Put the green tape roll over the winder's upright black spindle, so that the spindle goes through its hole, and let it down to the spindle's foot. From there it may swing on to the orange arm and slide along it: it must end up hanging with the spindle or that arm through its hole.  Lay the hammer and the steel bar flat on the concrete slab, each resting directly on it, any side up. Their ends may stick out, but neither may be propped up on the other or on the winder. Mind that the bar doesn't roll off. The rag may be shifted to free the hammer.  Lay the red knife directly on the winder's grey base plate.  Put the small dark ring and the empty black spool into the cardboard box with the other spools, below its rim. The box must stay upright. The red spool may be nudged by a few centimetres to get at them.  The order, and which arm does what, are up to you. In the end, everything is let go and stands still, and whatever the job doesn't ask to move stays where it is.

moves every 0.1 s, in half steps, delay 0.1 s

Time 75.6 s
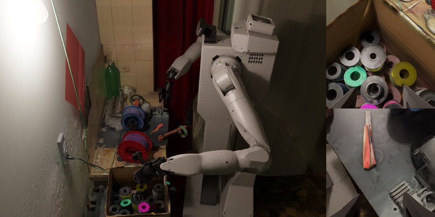C534 R494800698467585458422500562043e586713790 L464768495448573544565501576048e598743494

hold
hold
L495500519
L488498540500498498500
L473494581497500496500
L462490613495504497500
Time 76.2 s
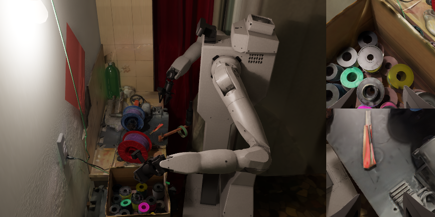C534 R494800698467585458422500562043e586713790 L464769499449575542563499578048e597744494

L454482626496504499500
L449474623496504499500
L455476606
L462482588496502501500
L471488567e460490488
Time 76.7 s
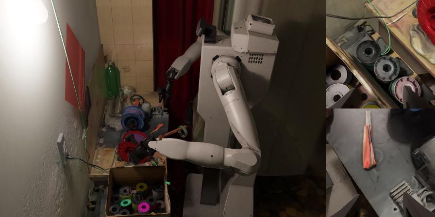C534 R494800698467585458422500562043e586713790 L455769528453578541564499577048e587747494

L478492554498500500500e467482485
L483496547
L481500547496500499500
L480498559498498498500e457424452
L481500563495500497500e445410445
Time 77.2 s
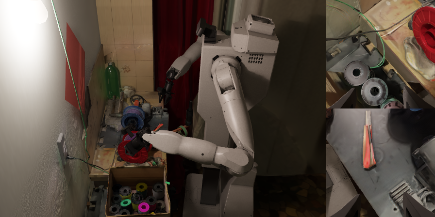C534 R494800698467585458422500562043e586713790 L449769542452578540562498578048e579744492

L483506563493500497500e442424460
L485508563495500497500
L483496549
L479490537498498502500e458476492
L485496533e460468490
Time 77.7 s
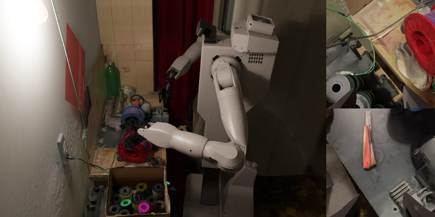C534 R494800698467585458422500562043e586713790 L447773556455581537561498579048e568733485

L488496530496500501500
L484492527
L484492529e467482497
L490498530500498500500e467476495
L489496524
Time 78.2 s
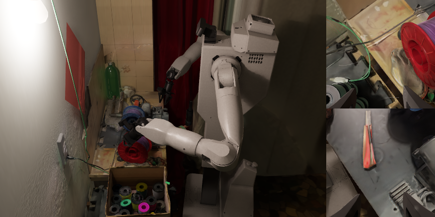C534 R494800698467585458422500562043e586713790 L445775564455582535559498581048e561730485

L481488521
L481488525500498502500e470492502
L490500528e470488500
L490496526
L478486517497498505500
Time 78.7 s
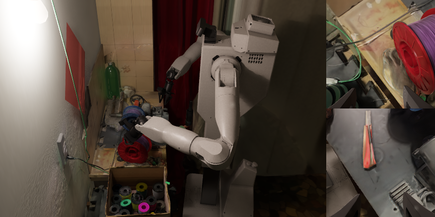C534 R494800698467585458422500562043e586713790 L445777571457584535559497581048e554729486

L481490523e473500508
L492502529e473500506
L490498526500498500500
L483494525
L483494533e469504511
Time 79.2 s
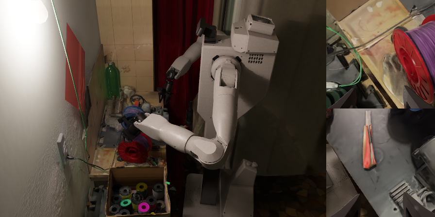C534 R494800698467585458422500562043e586713790 L442778575456584531557500582048e549730488

L487500532502498500500e467500511
L484496529
L480492529498496502500
L485500537e464506517
L488504544502498498500
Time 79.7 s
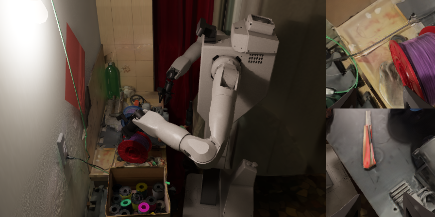C534 R494800698467585458422500562043e586713790 L440780583456585529555500583048e542733491

L478496542
L478500554500496502500e452516531
L483508563500496498500e446514534
L476506570500496498500
L467500578500494500500
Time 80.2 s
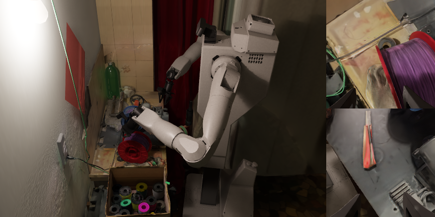C534 R494800698467585458422500562043e586713790 L438784594458587527553500585048e533737498

L479500566e450516542
L493502550e461496522
L488494516
L483486496
L489492494
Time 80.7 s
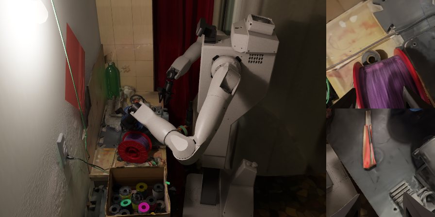C534 R494800698467585458422500562043e586713790 L436785607459587527552498585048e524741506

L497498496
L498498498
L495498497
L497498496
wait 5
L508514503500498498460
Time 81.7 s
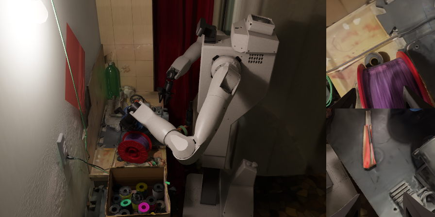C534 R494800698467585458422500562043e586713790 L435785606458587527552499586048e524740505

L519526503500496498460
L535542507499496496468e499488492
L550556509497498492488e498482488
L543550506497498492500
L516532502
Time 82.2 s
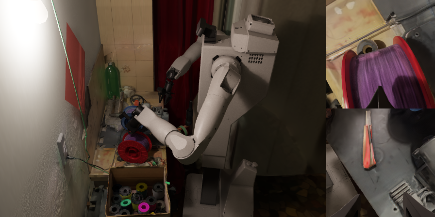C534 R494800698467585458422500562043e586713790 L442795607460589524549499587000e524739504

L512532502
L515534504e491486495
L515532504e487480494
L504518499
L493508497
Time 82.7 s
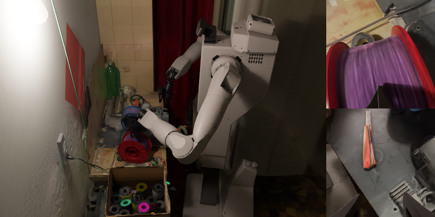C534 R494800698467585458422500562043e586713790 L444801607459588523548500588000e524738504

L500512500
L503510504e492488499
L505506503e492488497
L507504503
L506504501
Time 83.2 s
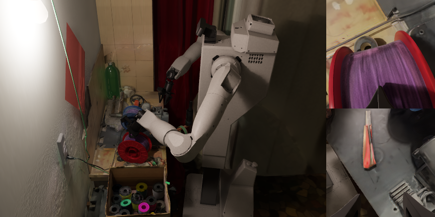C534 R494800698467585458422500562043e586713790 L443801607457587523548500588000e522736504

L506506501
L506506501
L504504501
L504504499
L502502500
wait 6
L510504499
L518506497
L525506492
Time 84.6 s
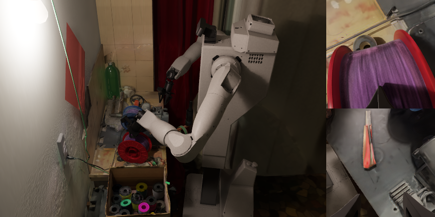C534 R494800698467585458422500562043e586713790 L444801607458588523548500588000e523736503

L531506491
L533508491e506480483
L535510491e506478483
L533504493
L533506493
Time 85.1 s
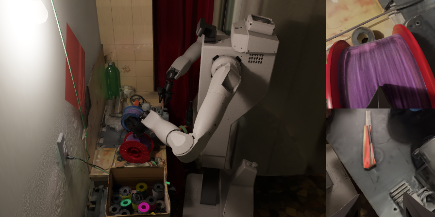C534 R494800698467585458422500562043e586713790 L450801606457587523548500588000e525733500

L523508495
L521508495
L521508495
L523508495
L519510495
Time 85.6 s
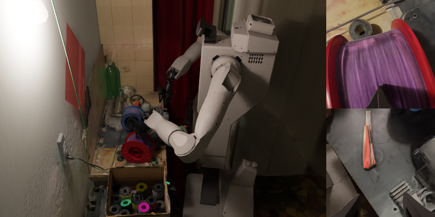C534 R494800698467585458422500562043e586713790 L454801605457587524548500588000e527731498

L518508495e499488494
L519508495e499486492
L519504495
L514506496
L508506499
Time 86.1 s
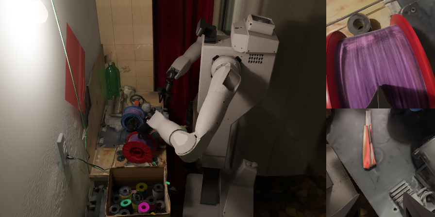C534 R494800698467585458422500562043e586713790 L458801604457587523548500588000e527729496

L506506499
L506506499
L500500500
hold
hold
hold
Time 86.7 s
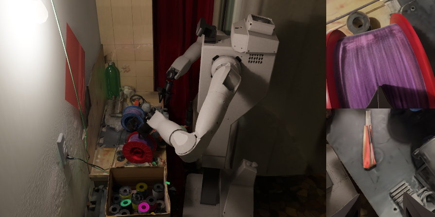C534 R494800698467585458422500562043e586713790 L458801604458588523548500588000e527729496

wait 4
L496480501
L494460499
L474446502497498496540
L452436501495494493540
L428448508495494491540
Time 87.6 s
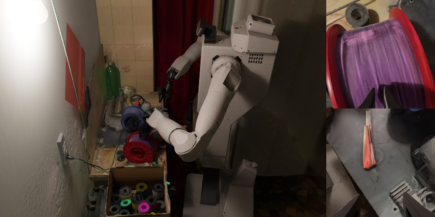C534 R494800698467585458422500562043e586713790 L457796602465592519546499589030e524728498

L423468515494494489540
L436484519494496489527e433482540
L446486518497496490512e436470534
L447486514495496491500e440464531
L433480510495496493500e440468535
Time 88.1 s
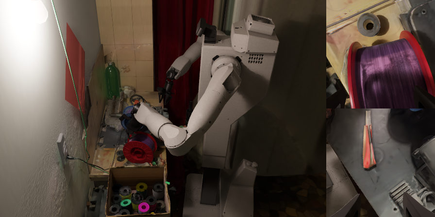C534 R494800698467585458422500562043e586713790 L446796604477596513542498591069e512726505

L426482507495494495500
L438488517497494492500
L442514517494494489500e443484551
L442536521494492485500e436484562
L432554518494490485500
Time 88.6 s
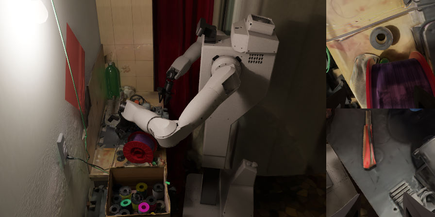C534 R494800698467585458422500562043e586713790 L433798603486599506537500593069e502722513

L425554525496490488500
L451566523496494488500e454508571
L477580520496498488500e463508564
L486556512497500494500
L486526514500500498500
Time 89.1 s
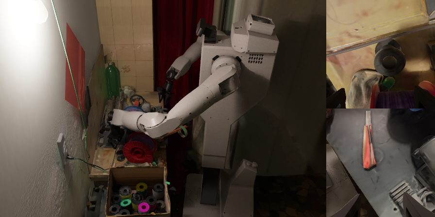C534 R494800698467585458422500562043e586713790 L422817604499600500530500595069e491724528

L496510511
L497502508
L497496505
L497496505
L497496505
L497496505
L498498502
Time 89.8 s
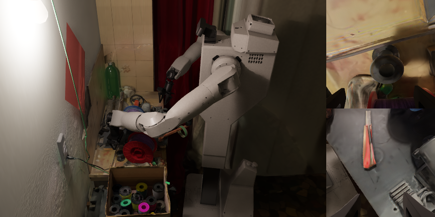C534 R494800698467585458422500562043e586713790 L421819606500600500530500595069e490725531

L499498504
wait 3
L502516502
L507532505
L513550508
L516560510499500496500
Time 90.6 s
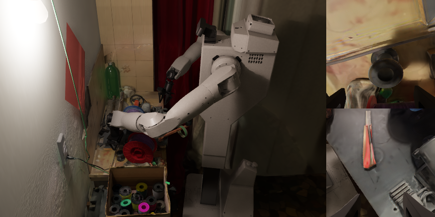C534 R494800698467585458422500562043e586713790 L421821607498600501531500595069e490727533

L515558508
L513552506
L509542505
L504540501
L502534500
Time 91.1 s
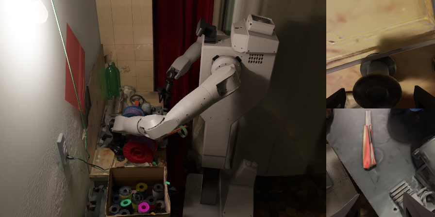C534 R494800698467585458422500562043e586713790 L423834608500600501531499595069e491733537

L502528500
L504516499500500498460e507518507
L502506500500500500460e507512503
L504504499500500498460
L501504496500500500460
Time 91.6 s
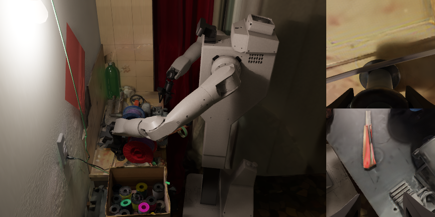C534 R494800698467585458422500562043e586713790 L424838609500600501531499595053e492736539

L500502498500500500460
L499502496498500500460
L499500496
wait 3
L500480500
L498460500
L496438501
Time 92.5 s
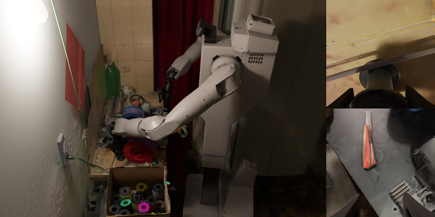C534 R494800698467585458422500562043e586713790 L425838609501600500531500595053e492735538

L489422496
L482412486503500504490
L484412484503504506490
L491422477503510508490
L494430471503514510490e507448450
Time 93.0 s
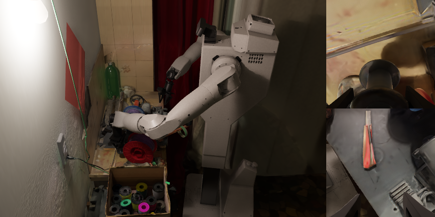C534 R494800698467585458422500562043e586713790 L425821608500600501534499594053e491727531

L495430464506518511490e510440444
L488420459506520513490
L489418453506520515490
L488412449505522518490
L498420446506520513490
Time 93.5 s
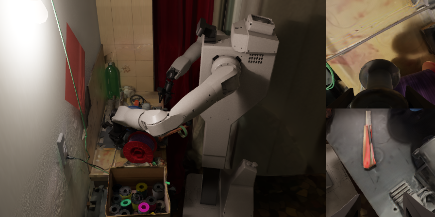C534 R494800698467585458422500562043e586713790 L425805601491599507551498586053e494713518

L504428443506518511490
L505434441506518511490
L511442440505518509490
L517448437503518508490
L519450435503516508490
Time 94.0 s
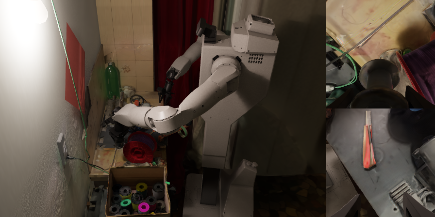C534 R494800698467585458422500562043e586713790 L429791586485598515568499573053e505699502

L523452434505516505490
L524454430505516503490
L518462441503512504490
L513468454501508504490
L511476466501506504490
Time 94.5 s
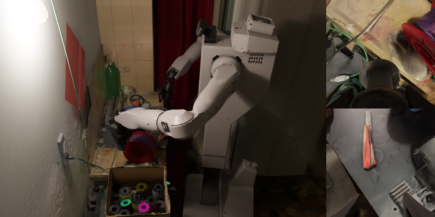C534 R494800698467585458422500562043e586713790 L435783572484597520577499564053e518695491

L510478474503508504490
L511476466503508504490
L512470456503508504490e551512474
L512468446503506504490e558514471
L518474443502508502490e559510473
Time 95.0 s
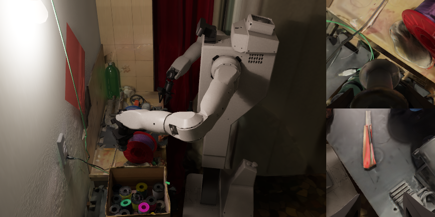C534 R494800698467585458422500562043e586713790 L437775566483596523582501557053e527695486

L528496445
L522500458500502498490
L512482460
L515474449500506502490
L517460425500506502490
